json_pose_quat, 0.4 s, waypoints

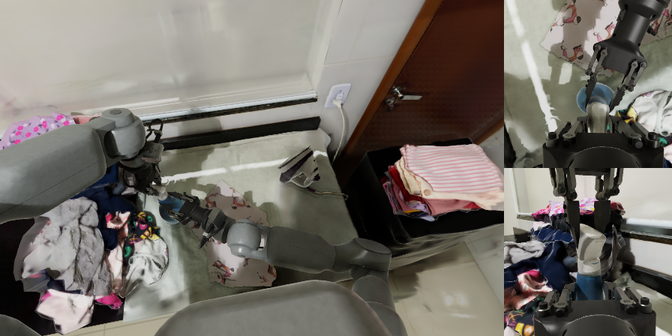R 476 187 157, 61 77 -20, 79 -62 0, 41. L 475 188 225, 1 0 -100, -96 28 -1, 31. Camera 104 -32 958, 47 -9 -88, -18 -98 0
{"right": {"position": [0.476, 0.187, 0.157], "rotation": [0.274, -0.697, -0.340, -0.568], "gripper": 0.041}, "left": {"position": [0.475, 0.188, 0.225], "rotation": [0.002, -0.600, 0.800, -0.003], "gripper": 0.031}}

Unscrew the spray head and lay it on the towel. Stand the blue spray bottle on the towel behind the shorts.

{"right": {"position": [0.473, 0.189, 0.157], "rotation": [0.215, -0.730, -0.262, -0.593], "gripper": 0.015}, "left": {"position": [0.474, 0.189, 0.230], "rotation": [0.001, -0.736, 0.677, 0.000], "gripper": 0.009}}
